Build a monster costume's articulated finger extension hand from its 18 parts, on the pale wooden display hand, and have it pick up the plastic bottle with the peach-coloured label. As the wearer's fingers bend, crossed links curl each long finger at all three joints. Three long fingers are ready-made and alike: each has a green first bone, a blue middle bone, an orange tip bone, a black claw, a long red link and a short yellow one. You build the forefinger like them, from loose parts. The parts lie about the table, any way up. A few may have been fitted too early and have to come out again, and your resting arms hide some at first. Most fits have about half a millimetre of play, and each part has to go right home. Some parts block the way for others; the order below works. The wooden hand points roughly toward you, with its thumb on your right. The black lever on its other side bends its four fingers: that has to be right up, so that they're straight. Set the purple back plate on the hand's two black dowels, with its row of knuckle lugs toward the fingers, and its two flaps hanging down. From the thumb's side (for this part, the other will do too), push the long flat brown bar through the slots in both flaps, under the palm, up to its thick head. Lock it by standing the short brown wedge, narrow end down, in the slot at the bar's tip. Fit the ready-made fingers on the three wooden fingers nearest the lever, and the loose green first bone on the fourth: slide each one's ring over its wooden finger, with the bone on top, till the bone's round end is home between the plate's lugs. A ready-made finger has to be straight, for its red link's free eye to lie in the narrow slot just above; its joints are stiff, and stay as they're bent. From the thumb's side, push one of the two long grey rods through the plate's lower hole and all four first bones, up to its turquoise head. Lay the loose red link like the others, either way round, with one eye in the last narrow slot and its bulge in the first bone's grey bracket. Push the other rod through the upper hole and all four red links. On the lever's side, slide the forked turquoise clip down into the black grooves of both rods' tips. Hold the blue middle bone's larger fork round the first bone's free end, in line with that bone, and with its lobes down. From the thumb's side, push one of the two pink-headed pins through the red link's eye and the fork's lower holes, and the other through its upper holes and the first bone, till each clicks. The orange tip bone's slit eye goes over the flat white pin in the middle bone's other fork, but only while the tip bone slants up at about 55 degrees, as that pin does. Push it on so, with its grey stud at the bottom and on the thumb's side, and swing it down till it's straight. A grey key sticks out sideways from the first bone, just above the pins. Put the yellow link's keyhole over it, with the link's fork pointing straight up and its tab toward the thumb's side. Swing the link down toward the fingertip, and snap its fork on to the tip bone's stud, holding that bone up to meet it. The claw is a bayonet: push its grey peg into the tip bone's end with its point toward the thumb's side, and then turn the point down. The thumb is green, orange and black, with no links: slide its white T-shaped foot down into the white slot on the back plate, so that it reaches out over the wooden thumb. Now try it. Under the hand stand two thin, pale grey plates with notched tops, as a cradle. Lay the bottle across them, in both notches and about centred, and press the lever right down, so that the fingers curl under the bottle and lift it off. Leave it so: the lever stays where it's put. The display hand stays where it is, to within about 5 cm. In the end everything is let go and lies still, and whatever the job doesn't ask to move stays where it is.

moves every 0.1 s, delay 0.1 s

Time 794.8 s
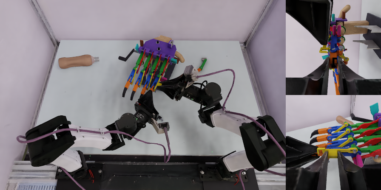C559 R510679368409487539538505592017 L503687361565497576502600501013

R506507495512501496490 L500503502496498502490
R506505495507501498490 L500504502497498501490
R506504495505501499490 L500504502497498501490
R506504495504501499490 L500504502
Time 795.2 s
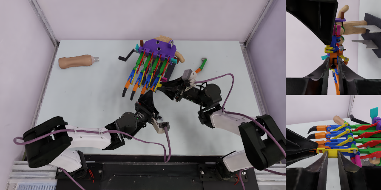C559 R510681367408487537538494592017 L503687360565500576501600499013

R506504495 L499503502
R504502496 L498503502
R503501495 L497502502
R502501496 L497502502
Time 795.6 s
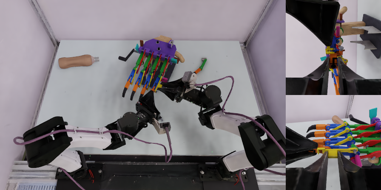C559 R510681367408487538539491592017 L504688360565501576500600498013

R502501496 L497502502
R502501495 L498501501
R502501496 L498501501
R502501496 L498502501
R502501496 L498502501
R502501496 L498501501
R502501496 L498501501
R502501496 L498501501
R502501496 L498501501
R502501496 L498501501
R502501496 L498501501
R502501496 L498501501
R502501495 L498501501
R502501496 L498501501
R502501496 L498501501
R502501496 L499501501
R501502496502499500490 L499501501
R500503497505499498490
R499504497508499497490
R499504498509499497490
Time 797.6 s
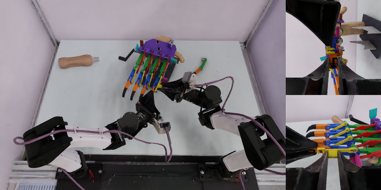C559 R510682367408487538539489591017 L504688360565502576501600497013

R500503499507500498490
R500502499505500499490
R501501499503500499490
hold
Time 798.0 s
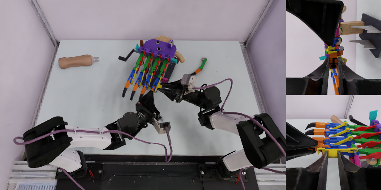C559 R510682367408487537538483591017 L504688360565502576501600497013

hold
hold
hold
hold
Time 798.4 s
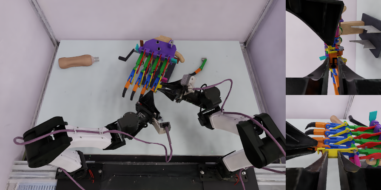C559 R510682367408487536538481590017 L504688360565502576501600497013

R500501499502500500490
R498502500504500499490
R497503501505500498490
R497503502506500498490
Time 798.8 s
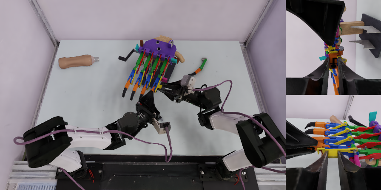C559 R510683367408487536538479590017 L504688360565502576501600497013

R498503501504500498490
R498502501
R499502501
R499502500
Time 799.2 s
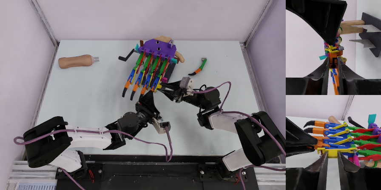C559 R510683367408487536538474589017 L504688360564502577500600497013

R499501501
R499502501
R499501501
R499501500
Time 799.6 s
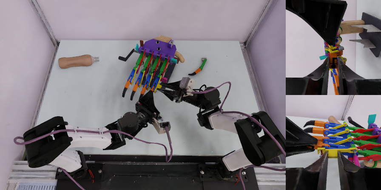C559 R510683367408487536538474589017 L504688360564502577500600497013

hold
hold
hold
hold
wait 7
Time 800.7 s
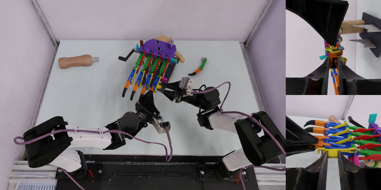C559 R509684367407487536538474589018 L503688361564502577500600497013

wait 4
L501500499499500500490
L501500499498500501490
L502499499
L502499499497501501490
L503498498496501501490
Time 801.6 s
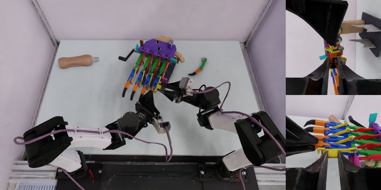C559 R509684367407487536538474589018 L503689361564503577500600497013

L503496498496501500490
L503493499
L502492499
L503491499
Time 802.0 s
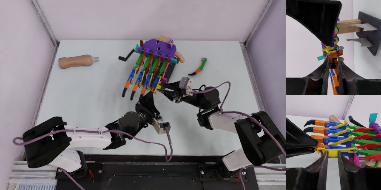C559 R509684367407487536538474589018 L503690361564506577497600494013

L502491499
L502491499
L502494498
L502498499
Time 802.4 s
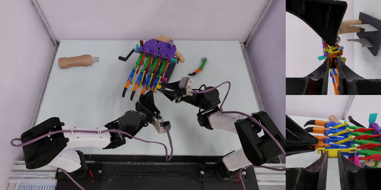C559 R509684367407487536538474589018 L504688361564506577499600493013

L502501499
hold
hold
hold
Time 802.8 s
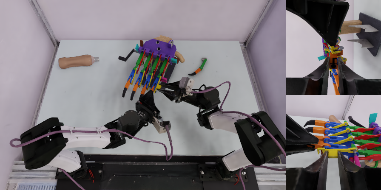C559 R509684367407487536538474589018 L504688361564506577499600493013

R500500500502500500490
R500501501503500499490
R500501501505500498490
R500502501506500498490
R500503501507500498490
R500503500508500497490
R500504500508500497490
